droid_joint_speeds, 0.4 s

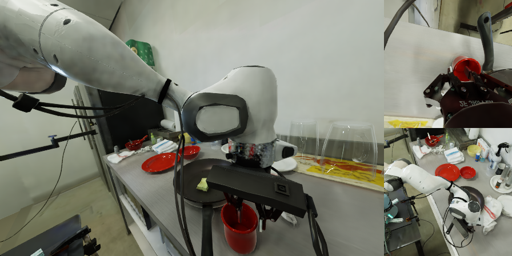R joints -29 34 -13 -92 8 123 -57, 525 -436 92, -2 3 -100, -22 98 3, 38. Camera 281 -538 394, 66 72 -22, 71 -70 -13

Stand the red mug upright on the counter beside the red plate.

[0.00, 0.04, 0.00, -0.02, 0.01, 0.06, -0.01, 0.55]
